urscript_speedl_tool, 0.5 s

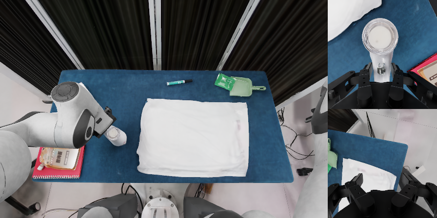R 497 554 137, 0 100 0, 19 0 -98, 85. L -255 734 216, -1 100 1, -61 0 -79, 41. Camera 858, 1 93 38, 100 -1 0

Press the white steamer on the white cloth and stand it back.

speedl(in_tool([0.000, 0.000, 0.000, 0.00, 0.00, 0.00]), a=5) # right
rq_move(0) # right
speedl(in_tool([0.108, -0.082, 0.001, 0.00, 0.00, -0.27]), a=5) # left
rq_move(253) # left
